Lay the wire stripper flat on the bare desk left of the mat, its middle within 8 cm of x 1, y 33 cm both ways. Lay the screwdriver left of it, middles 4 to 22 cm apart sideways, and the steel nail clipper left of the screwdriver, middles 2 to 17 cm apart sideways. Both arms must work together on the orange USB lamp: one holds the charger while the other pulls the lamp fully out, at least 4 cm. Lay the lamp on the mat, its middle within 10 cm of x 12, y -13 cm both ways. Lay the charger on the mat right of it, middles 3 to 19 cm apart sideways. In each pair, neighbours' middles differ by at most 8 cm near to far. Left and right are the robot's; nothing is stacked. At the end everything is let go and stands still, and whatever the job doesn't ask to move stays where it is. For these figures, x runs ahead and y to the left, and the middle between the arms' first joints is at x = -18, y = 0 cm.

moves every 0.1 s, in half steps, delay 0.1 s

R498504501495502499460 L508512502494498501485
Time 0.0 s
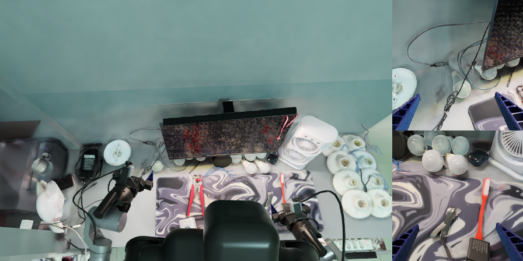C566 R595793292479560577597502525104e621706189 L438759322523556580596500472104e418735206

R498508504488506500460 L517524506489496502485
R488512512477512500460 L545548513477494504491
R486518515464516498469 L560572516466490506500
R478518522460518498482 L588576511464490505500
R476520523456520496494 L598582501464490505500
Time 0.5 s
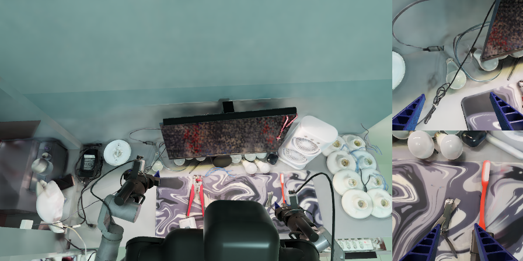C566 R594799293490580559599505511041e623715199 L448774324512574566599499483090e422743221

R475520524456520496500 L610574487468492505500
R474520527457518497500 L611568477472494504500
R482524524457520497500 L614560466476496502500
R484524523457520497500 L612556458479496503500
R488518519468514498500 L611552456480496502500e563520537
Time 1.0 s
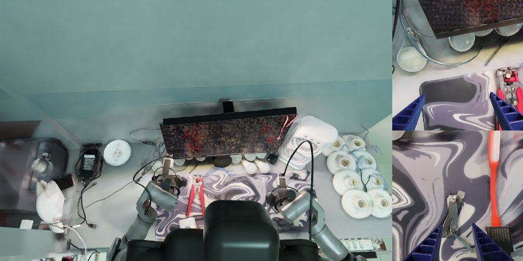C566 R589805296500597522599502490041e623732226 L474791318504588547600500491090e437753239

R492512514480508498500 L610552455482496501500e558514536
R497508502490504499500 L594550464488498503500
Re510488517 L581552469490500503500
Re516482512 L552540481
L532528491e498496520
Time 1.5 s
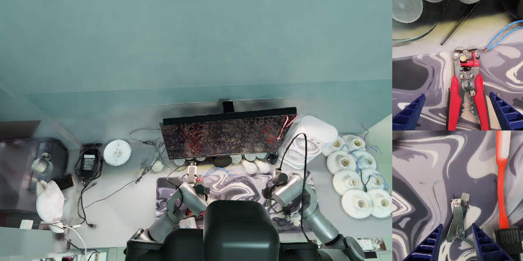C566 R588807298501599514599500486041e621735238 L495802310502592538600500494090e449756244

L512512497e486494520
L503504501
hold
hold
R502506499 L501508502
R502512499 L500516504
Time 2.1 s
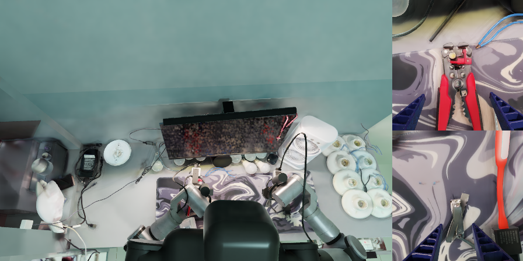C566 R588807298502599514599500486041e622734239 L498805309502593538600500494090e449755246

R502516499 L498520504
R499516498 L498518501e481494516
R499516498 L498520501e478492518
R499516498e505494504 L499518505
R499516498e505494504 L499520503
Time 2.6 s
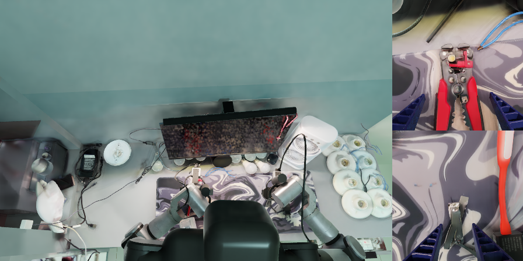C566 R588811298502599514599500486041e621734238 L498810310502593538600500494089e446754248

R500514500 L499520503
R499516503 L498522501
R497514502 L498518501e488494512
R498506501 L499512498e488494512
L499502503
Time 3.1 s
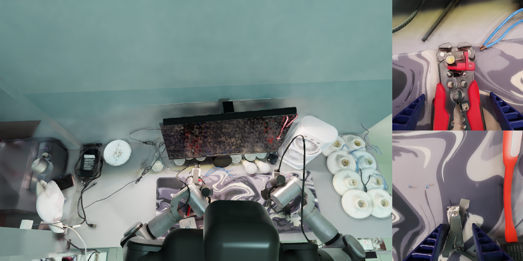C566 R589814298502599514599500486041e621734239 L498814311502593538600500494089e445754249

hold
hold
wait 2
R500500500500498500460 L500500500500500500460
R500500500500498500460 L500500500500500500460
R500500500500500500474 L500500500500500500460
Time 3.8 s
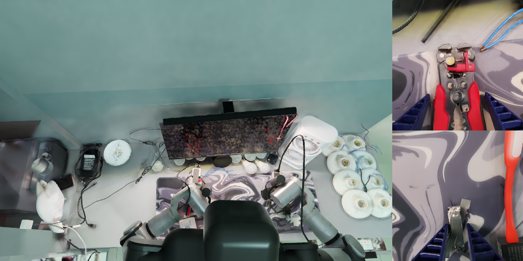C566 R588814298502599514599500487016e621734239 L498814311502593538600500494063e445754250

R500500500500500500485 L500500500500500500460
R500500500500500500485 L500500500500500500460
R500500500500500500485 L500500500500500500460
R500488500 L500488500
R500474500 L500474500
